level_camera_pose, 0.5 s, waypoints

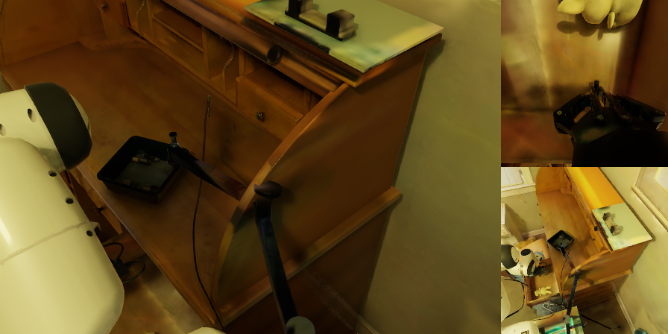R -369 978 596, 2 100 -3, -77 -1 -64, 10. Camera 1026, 0 68 74, 100 1 0
R408745399502600497423499436010

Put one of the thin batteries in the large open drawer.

R406746401500600500423500437000
